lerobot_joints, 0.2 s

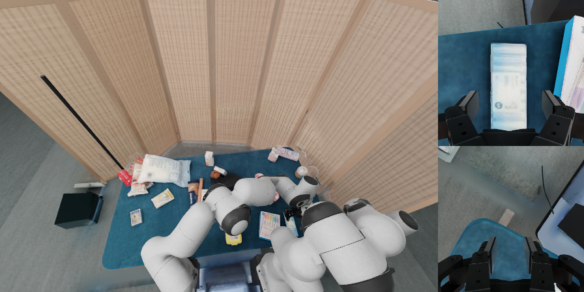R joints -74 -14 -3 -153 0 135 23, 92 -627 181, 0 7 -100, -58 81 6, 30. L joints -47 50 -27 -80 7 119 67, 228 -414 90, -27 1 -96, 4 100 0, 66. Camera -69 52 1166, 63 -3 -77, -4 -100 0
{"right_j1.pos": -74.2, "right_j2.pos": -13.7, "right_j3.pos": -2.8, "right_j4.pos": -152.9, "right_j5.pos": 0.2, "right_j6.pos": 135.1, "right_j7.pos": 22.8, "right_grip.pos": 36, "left_j1.pos": -46.7, "left_j2.pos": 50.0, "left_j3.pos": -27.4, "left_j4.pos": -80.2, "left_j5.pos": 7.3, "left_j6.pos": 119.4, "left_j7.pos": 67.2, "left_grip.pos": 78}

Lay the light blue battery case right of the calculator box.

{"right_j1.pos": -74.2, "right_j2.pos": -13.7, "right_j3.pos": -2.8, "right_j4.pos": -152.9, "right_j5.pos": 0.2, "right_j6.pos": 135.1, "right_j7.pos": 22.8, "right_grip.pos": 36, "left_j1.pos": -45.0, "left_j2.pos": 46.6, "left_j3.pos": -28.1, "left_j4.pos": -82.0, "left_j5.pos": 6.3, "left_j6.pos": 117.5, "left_j7.pos": 68.0, "left_grip.pos": 78}
